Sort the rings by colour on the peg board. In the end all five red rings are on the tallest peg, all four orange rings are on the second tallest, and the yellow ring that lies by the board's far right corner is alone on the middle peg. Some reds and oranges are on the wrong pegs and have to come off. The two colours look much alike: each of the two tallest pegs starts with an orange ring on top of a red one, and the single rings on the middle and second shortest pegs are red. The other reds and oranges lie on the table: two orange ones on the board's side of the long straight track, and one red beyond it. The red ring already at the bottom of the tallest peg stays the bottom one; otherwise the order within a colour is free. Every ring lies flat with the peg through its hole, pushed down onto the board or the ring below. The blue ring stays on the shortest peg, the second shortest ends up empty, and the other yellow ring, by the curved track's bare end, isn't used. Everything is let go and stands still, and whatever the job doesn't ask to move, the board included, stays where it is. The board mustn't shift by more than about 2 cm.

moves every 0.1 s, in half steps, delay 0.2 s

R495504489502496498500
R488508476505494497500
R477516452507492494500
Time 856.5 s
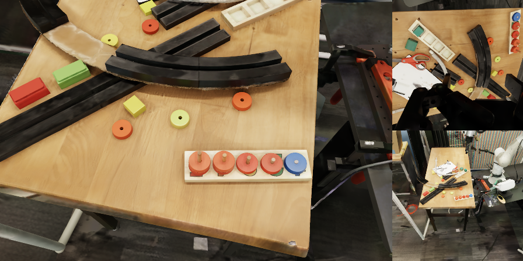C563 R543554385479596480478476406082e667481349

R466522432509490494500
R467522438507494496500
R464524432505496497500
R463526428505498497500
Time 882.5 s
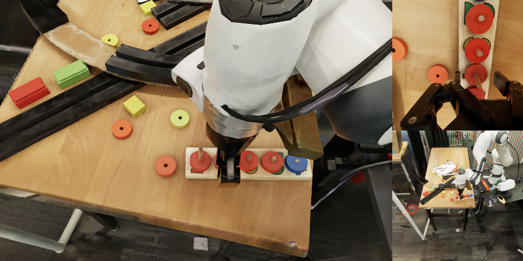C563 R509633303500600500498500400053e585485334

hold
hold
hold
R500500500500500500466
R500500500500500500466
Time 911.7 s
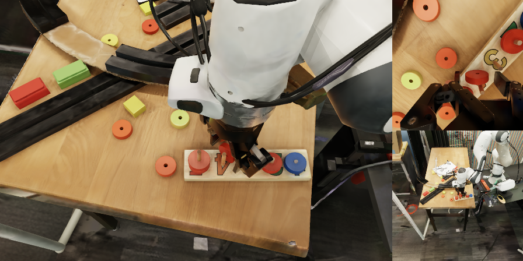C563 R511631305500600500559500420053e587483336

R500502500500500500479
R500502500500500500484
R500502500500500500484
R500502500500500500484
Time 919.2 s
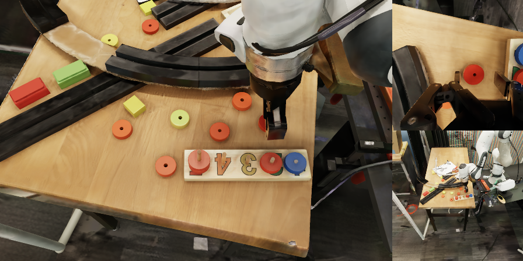C563 R531632323513599499499499400054e596478340

R498490502501496512500
R492492502502496508500
R490494500501496506500
R490498500501496506500
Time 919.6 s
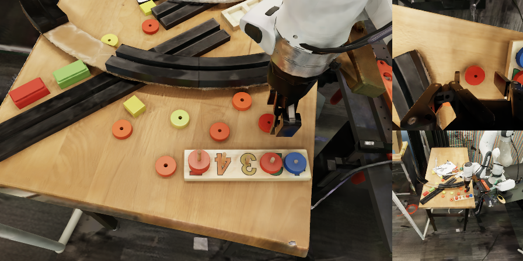C563 R533631323502600499499499400054e601476341

R494498499501496504500
hold
hold
hold
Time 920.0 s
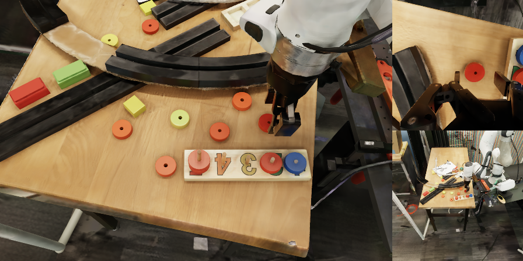C563 R532631323500600500500500400054e601476341

hold
R500510500
R500516498
R500518498
R500522498
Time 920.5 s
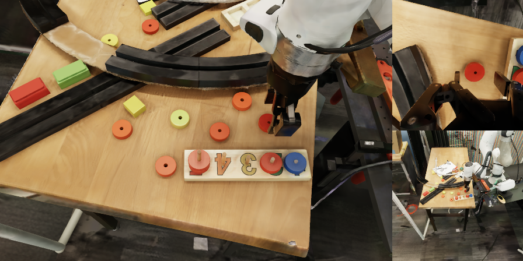C563 R532631323500600500501500400054e601476341

R498528498
R498532498
R498530498
R498530498
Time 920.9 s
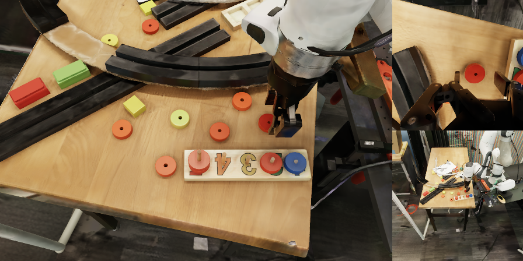C563 R532632323499600500501500400054e600476341

R496528499
R494522499
R494518499
R493516497
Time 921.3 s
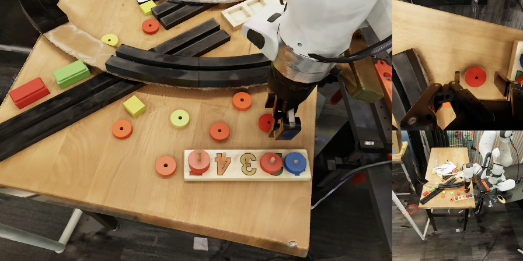C563 R533634323499600500501500400054e598477340

R493514497
R493514497
R491512498
R491510498
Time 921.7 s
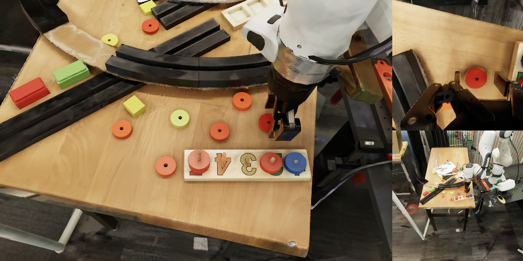C563 R533635323499600500501500400054e597478340

R494506499
R496502499
hold
hold
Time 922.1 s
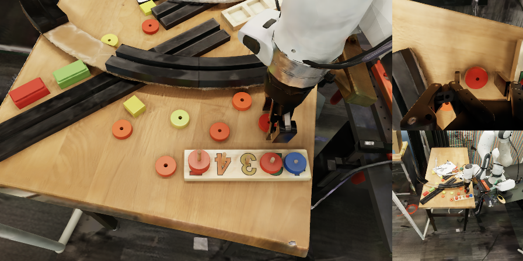C563 R532637323500600500501500400054e595479339

R502496500
R502498502
R502498502
R502498502
R502498502
R504498499
R504498499
R504498499
R502498502
R502498502
R502498502
R502498502
R502496502
R502496502
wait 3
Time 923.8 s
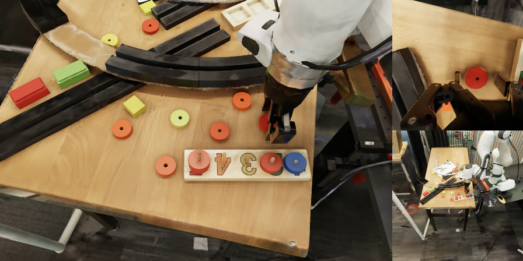C563 R532637323500600500501500400054e595479339

hold
hold
hold
hold
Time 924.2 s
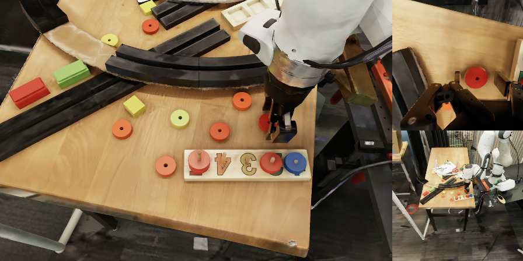C563 R532636323500600500501500400054e595479339

R500502500500500500466
R500502500500500500466
R500502500500500500468
R500502500500500500479
R500502500500500500485
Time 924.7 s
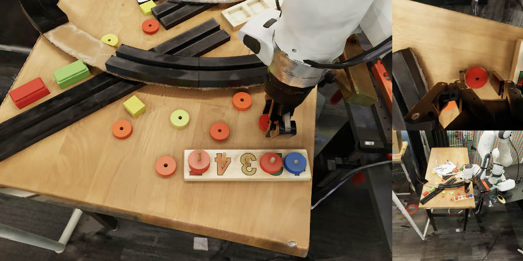C563 R532636323500600500501500400038e595478340

R500502500500500500485
R500502500500500500485
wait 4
R500488500
R500476500
R495446497
R493418495
R470394478
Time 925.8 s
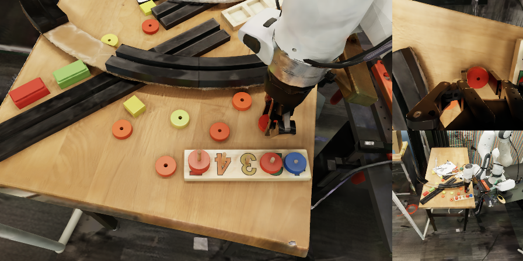C563 R531636323499600500501500400035e597478340

R446382461
R428400447
R422424438
R426452435
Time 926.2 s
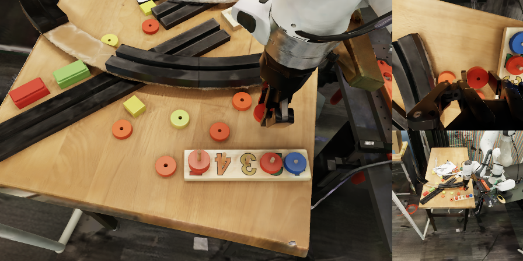C563 R526623321498600500501500400035e605475341

R424474435499500494490
R422490436501500494490
R429502442500500492490
R434512445500500492490
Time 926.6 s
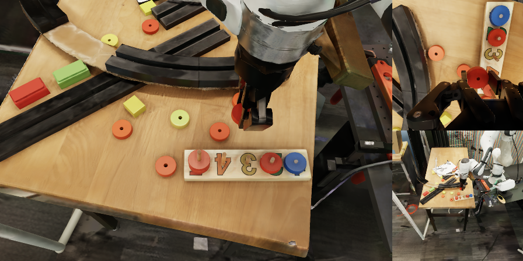C563 R515613314496600500501500400035e605475341

R442516452500500492490
R449518456501500494490
R459516464501500494490
R468518468501500494490
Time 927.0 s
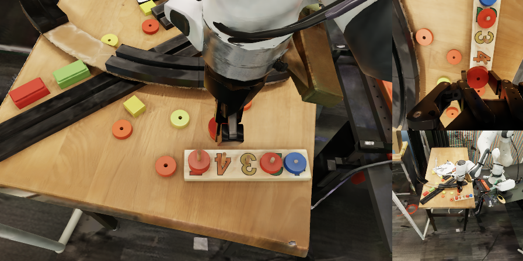C563 R507613308497600500501500400035e599477338

R478520474501500494490
R483520477
R484522477
R487518478
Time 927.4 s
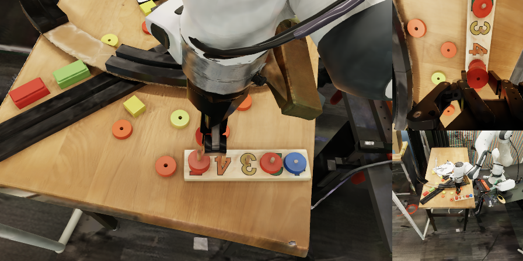C563 R502615306498600499501499400035e594479337

R489520480
R492522481
R492518483
R492514483
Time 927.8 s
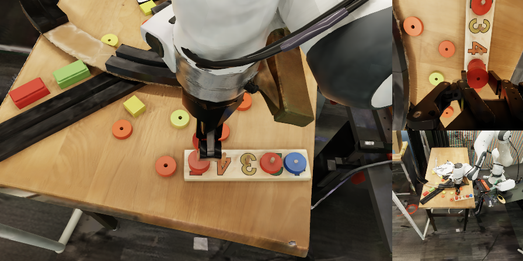C563 R502617305498600500500500400035e592481336

R492508483
R492506483
R492506483
R493506487
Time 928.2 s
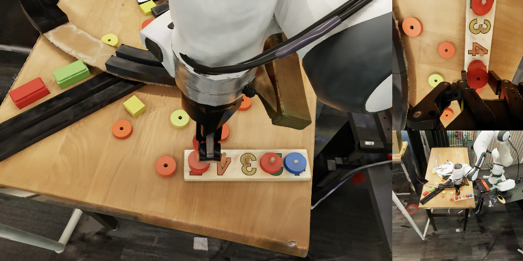C563 R502619305499600500500500400035e590481336

R496506491
R497504497
R500500502
R503498503
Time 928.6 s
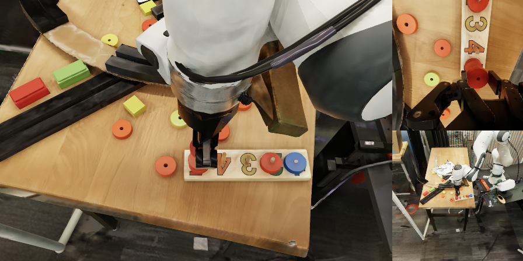C563 R500620303499600500501500400035e589482335

R505496503
R503496503
R503496503
R503496503
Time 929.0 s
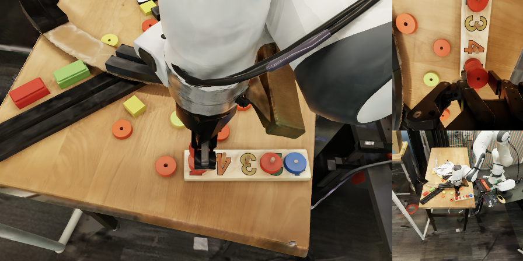C563 R500620303500600500501500400035e588483335

R502496502
R502496502
R502496502
R502496502
R502496502
R502496502
R502498502
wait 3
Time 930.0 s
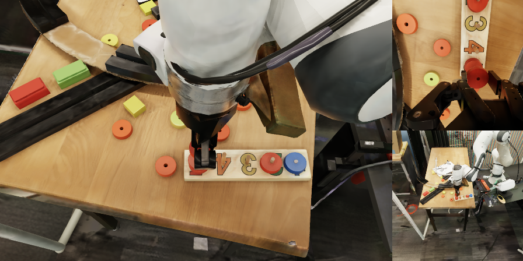C563 R500619303500600500501500400035e589482335

hold
R500502500
R496502499
R496502499
R496502499
R496504499
R496504499
R496506499
R496508499
R496508499
R496508499
R496510499
R496510499
R495510497
R493510497
R493508497
R493508497
R491510498
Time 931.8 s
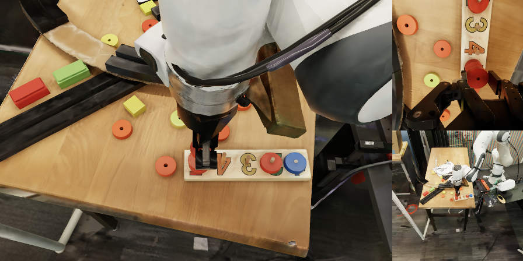C563 R501620303500600500501500400035e588483335

R491510498
R491512498
R493514497
R498520498
R496518499
R496508499
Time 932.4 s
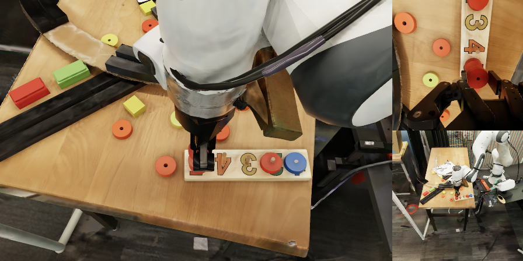C563 R500622303500600500501500400035e587483335

R493504497
R493504497
R494500499
R494502499
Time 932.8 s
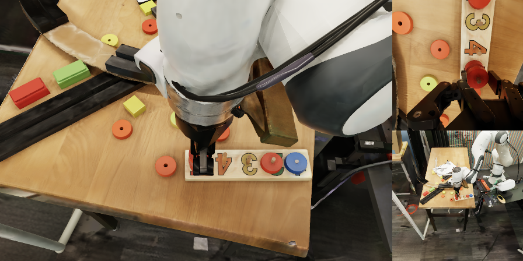C563 R500625303501600500501500400035e585485334

R494504499
R494500499
R498502500
R500504502
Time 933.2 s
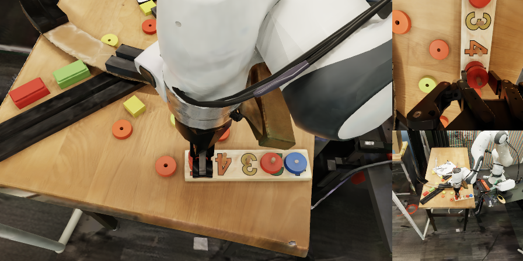C563 R500627303501600500501500400035e584486334

hold
hold
hold
hold
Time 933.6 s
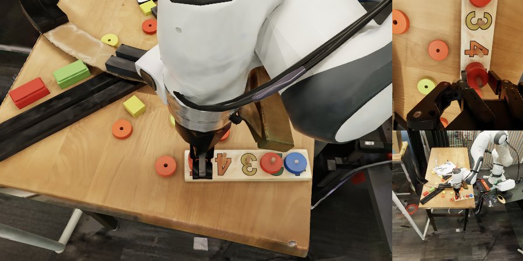C563 R500628302501600500501500400035e583486334

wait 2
R502498502
R502498502
R504498501
R504498501
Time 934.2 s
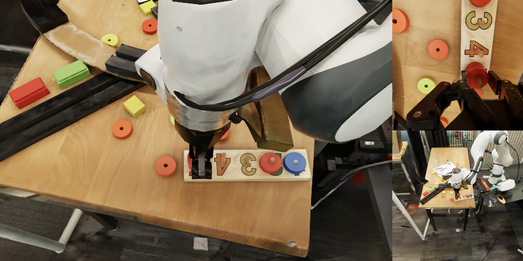C563 R499628303500600500501500400035e583486334

R504498501
R504498501
R504498501
R504498501
R504498501
R504498501
R502498502
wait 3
R502498500500500500519
R502498500500500500519
R500498500500500500519
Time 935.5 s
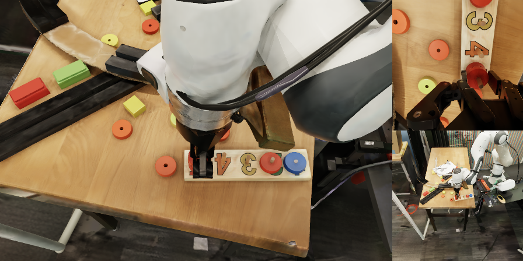C563 R500628303500600500501500400035e583486333

R498496498500500500511
R496496499
R496496499
R498496498
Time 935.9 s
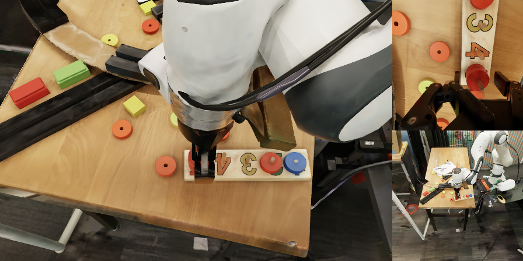C563 R500628303500600500501500400054e583486333

hold
hold
hold
hold
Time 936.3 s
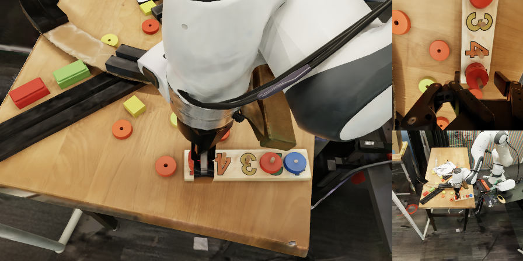C563 R500628303500600500501500400054e584486334

hold
R500490500
R502478500
R529470500
R553466500
R584474499
R604482499
R604488499
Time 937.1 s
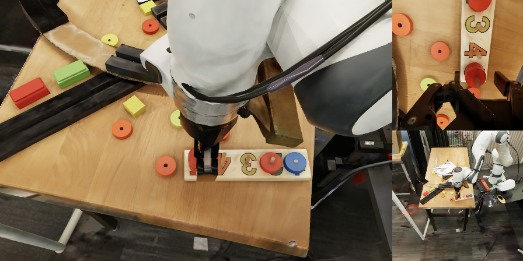C563 R502625303499600500501500400054e587484334

R604498499
R597506501
R580510500
R566516499
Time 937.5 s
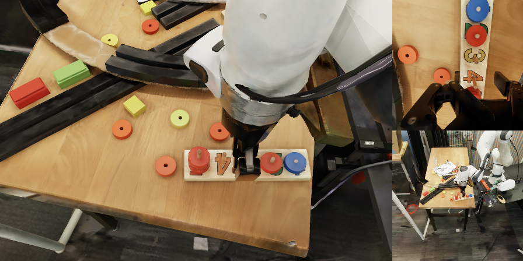C563 R516624303502600501501501400054e595479335

R553520498
R542522496
R530518495
R519518496
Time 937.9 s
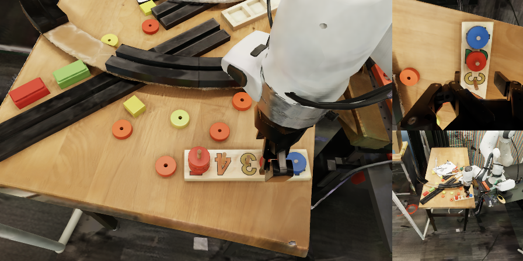C563 R526627303502600501501501400054e599477336

R509516496
R505518495
R503522493
R501522494
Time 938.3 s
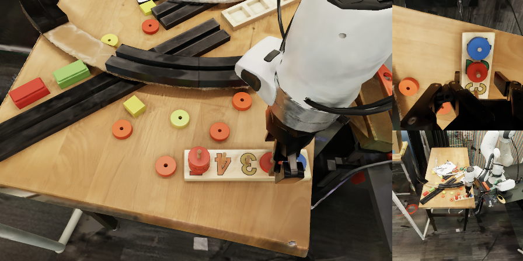C563 R530629303501600501501501400054e599477335

R498526492
R496528493
R496524493
R494520493
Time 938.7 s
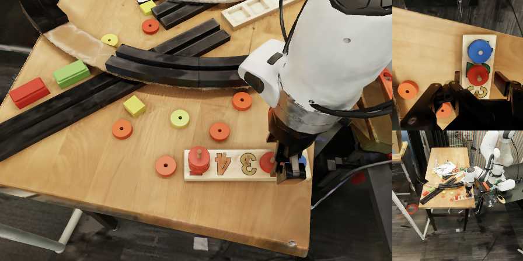C563 R531631304501600501501501400054e598478335

R494514493
R492512494
R492510494
R492510494
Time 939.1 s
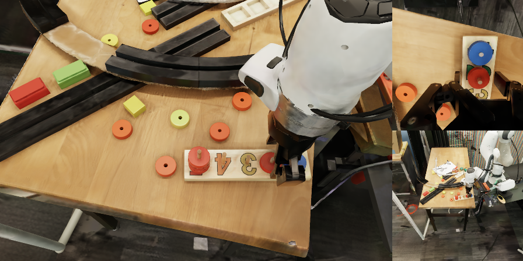C563 R531632303501600501501501400054e597478335

R495510495
R497508497
R497504497
hold
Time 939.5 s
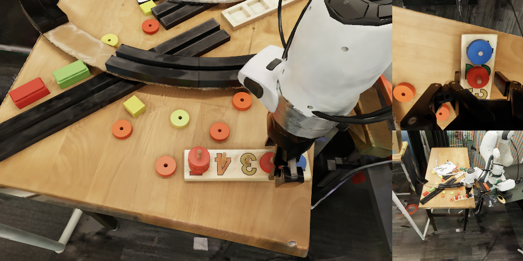C563 R530633303500600500501500400054e596479334

hold
R498496498
hold
hold
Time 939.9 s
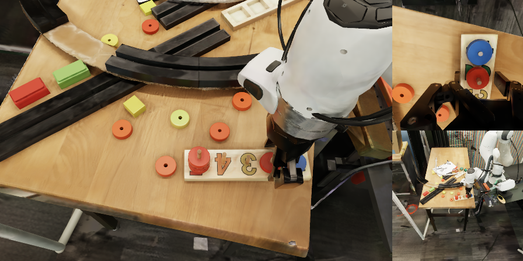C563 R530634303500600500501500400054e595479334

hold
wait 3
R500500502500500500466
R500500502500500500466
R500500502500500500468
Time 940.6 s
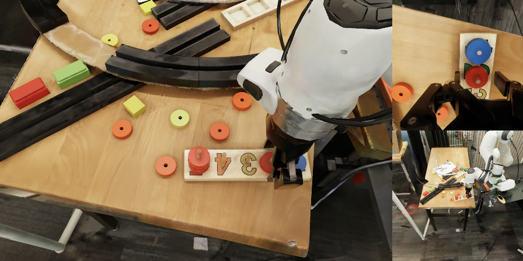C563 R530633302499600500501500400053e595479334

R500500502500500500479
R500500502500500500484
R500500502500500500484
R500500502500500500484
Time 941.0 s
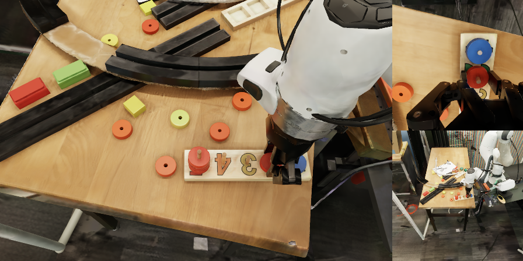C563 R530633302499600500501500400035e596479334

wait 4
R504496501
R509492502
R513484503
R515478505
R515462505
R515446505
R499424504
R484404504
R457410502
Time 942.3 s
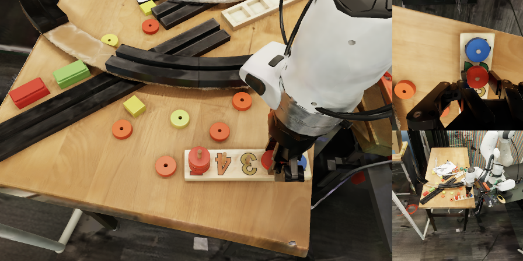C563 R530630303499600500501500400035e599478335

R436422498
R425440497
R417464494499496494490
R412482493499496494490
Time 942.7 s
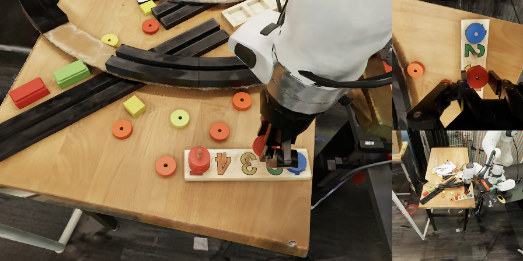C563 R523618304497600501499501400035e605475338

R420496492497496495490
R426510492496496493490
R435518492498496492490
R443520493498496492490
